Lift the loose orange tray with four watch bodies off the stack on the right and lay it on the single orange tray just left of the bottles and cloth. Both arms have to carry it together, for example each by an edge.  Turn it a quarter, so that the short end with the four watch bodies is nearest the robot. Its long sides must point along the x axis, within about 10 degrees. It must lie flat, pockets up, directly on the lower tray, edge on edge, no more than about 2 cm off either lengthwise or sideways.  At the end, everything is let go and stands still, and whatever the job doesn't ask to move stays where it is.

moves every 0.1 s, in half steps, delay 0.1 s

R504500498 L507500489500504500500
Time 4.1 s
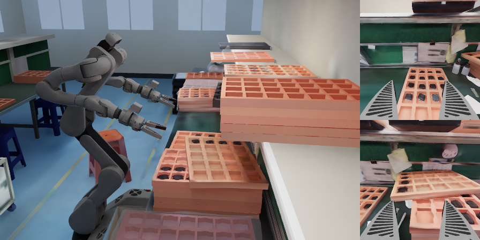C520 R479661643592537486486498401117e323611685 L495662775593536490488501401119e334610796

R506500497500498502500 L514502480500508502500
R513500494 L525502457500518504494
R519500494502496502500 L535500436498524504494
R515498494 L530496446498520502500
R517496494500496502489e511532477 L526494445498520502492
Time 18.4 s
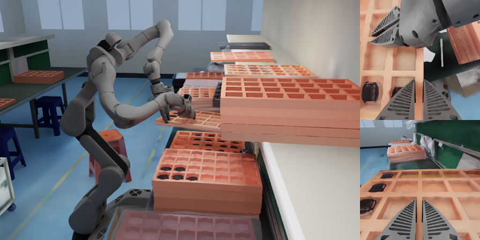C520 R523673734529555578593501465014e429636621 L484673714526596491464501407019e474532783

R522528530500488500490 L532534514502486500490
R525532525500490498490 L534536514500490500490
R528546533500486498490 L540548520500488500490
R530554537500486500490 L545558521502486500490
R532554533500488500490 L544560519502488500490
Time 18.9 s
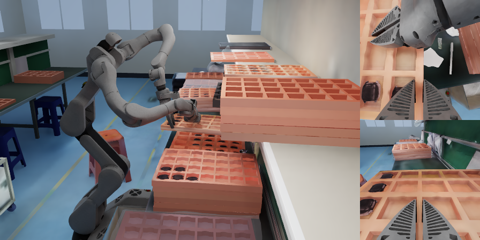C520 R529683741521555581597500475014e438637630 L493683718527596494475501403019e479539781

R529558529500490500490 L538562520502490500490
R525558527500490500490e526510566 L534562518502492500490
R521560524500492500490 L528562517500494500490
R516562520 L524564515500494500490e522556499
R510562515500496500490 L517564512e520558498
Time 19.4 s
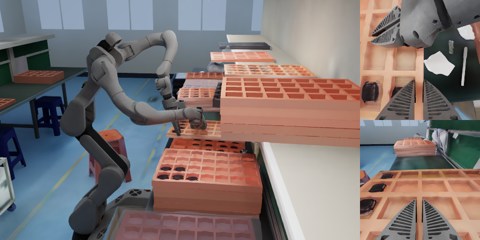C520 R536697747515554583598500482014e445639644 L501697721528596496482501402019e483549778

R505556511 L511560509
R501542508 L505546507
R496534504 L501538506
R494530503 L500532504
R494528503 L498530504
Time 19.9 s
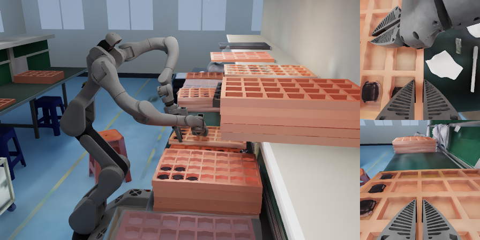C520 R539708749515554583598500482014e447639653 L504709722528596496484501401019e486558777

R494524503 L498526504
R492520503 L498522504
R494514503 L498514502
R494512503 L498512502
R494512501 L498514502
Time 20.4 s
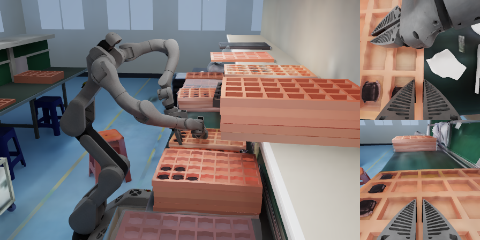C520 R538712749515554583598501482014e447639656 L504713722528596497484501401019e487562775

R494514501 L498514502
R494516501 L498514502
R494516501 L498514502
R494514499 L498512502
R494510499 L498508502
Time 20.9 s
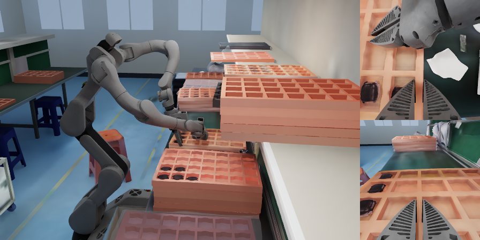C520 R539714749515553583598501482014e447639658 L504715722528596497484501401019e487563775

R492508499 L496504502
R492508499 L496504502
R492508499 L496504502
R492508499 L496504502
R494508499 L496504502
R494508499e503498508 L496504502
R492508499 L496504502
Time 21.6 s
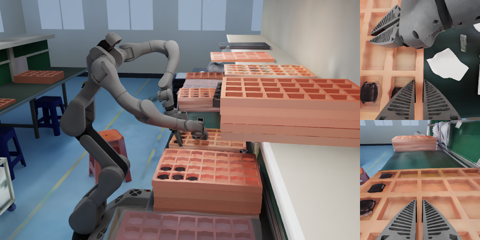C520 R539714749515554583598500483014e448639658 L504715722528596497484501401019e487564775

R494506499
R494506499
R496506498
R496506498
R496506498
R496506498
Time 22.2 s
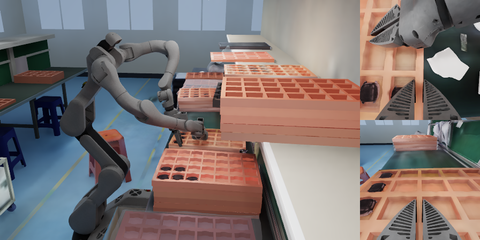C520 R538714750514554583599500483014e447639659 L504715723528596497484501401019e488564775

R496506498
R496504498
R496504498
R496504498
R496504498
R496504498
R496504498498498500529 L500500500500500500517
R496504498498498500529 L500500500500500500517
R498504498498498500525 L500500500500500500515
R502504498498500500507
hold
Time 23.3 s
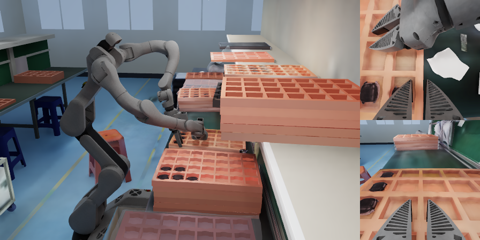C520 R538715749513555583599500484039e447639658 L504715723528596497484501401033e487564775

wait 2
R502486498 L500486500
R502472498 L500472500
R501448488 L494448499
R501430478 L490430499
R497424452502502500524 L486420500500500500529
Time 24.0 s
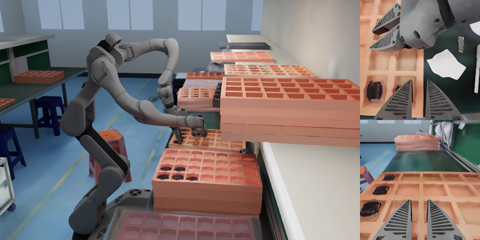C520 R537706748513555582599500485039e446639651 L503707723528596497484501401033e486558778

R492422434502502500524 L480416502500500500529
R489432423500502502536 L476424503500500500538
R487438421500500502526 L476432503500500500525
R492466451500500502516 L484460502500500500513
R498490480500502500505 L494484499
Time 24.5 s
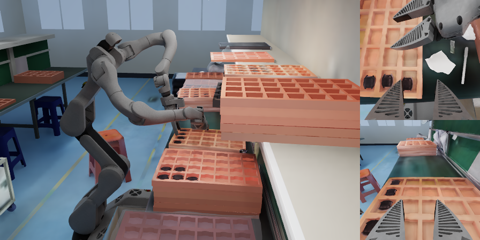C520 R535691734513555583599500484080e443637637 L499692723528596497484502401082e482547782

R500496498 L496498500
hold
R502496500
R502496500
hold
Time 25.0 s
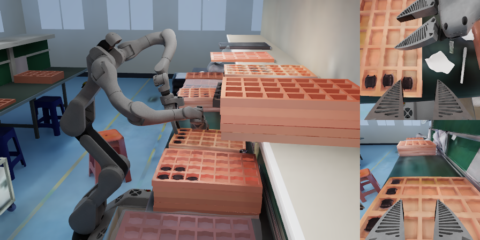C520 R535690733513555583599500484081e443636635 L498691723528596497484502401082e482545783

hold
hold
hold
hold
hold
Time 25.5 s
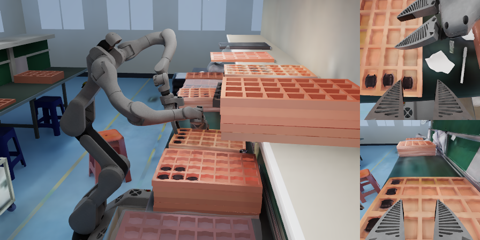C520 R535690733514555583599500484081e443636635 L498691723528596497484502401082e482545783

hold
hold
hold
hold
hold
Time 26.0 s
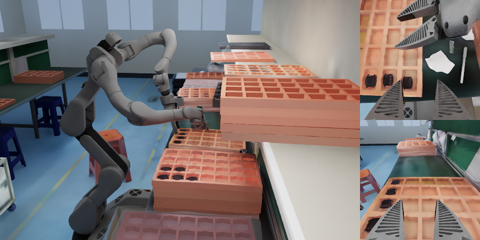C520 R535690733514555583599500484081e443636635 L498691723528596497484502401082e482545783

hold
hold
hold
hold
hold
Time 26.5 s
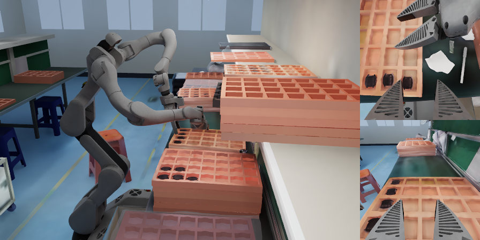C520 R535690733514555583599500484081e443636635 L498691723528596497484502401082e482545783

done
